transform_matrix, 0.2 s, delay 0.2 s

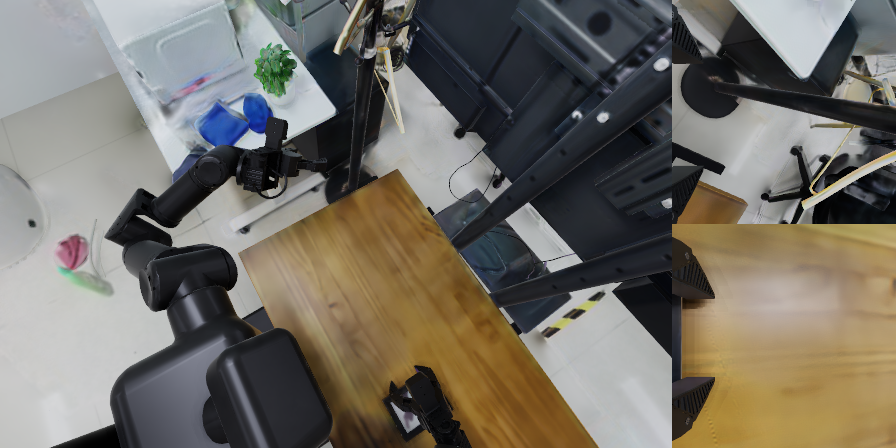R 299 -171 -1, 0 43 -90, 100 0 0, 74. L 373 494 147, 63 26 -73, 55 -81 18, 92. Camera 178 8 1012, 17 29 -94, 87 -50 0
right matrix: -0.002 1.000 -0.005 0.299 0.903 0.004 0.429 -0.171 0.429 -0.004 -0.903 -0.001; gripper: 0.074
left matrix: 0.550 0.552 0.626 0.373 0.520 -0.814 0.260 0.494 0.653 0.182 -0.735 0.147; gripper: 0.092

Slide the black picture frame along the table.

right matrix: 0.004 1.000 -0.001 0.305 0.905 -0.003 0.426 -0.187 0.426 -0.002 -0.905 0.038; gripper: 0.081
left matrix: 0.407 0.670 0.622 0.377 0.466 -0.737 0.489 0.608 0.786 0.091 -0.612 0.151; gripper: 0.108
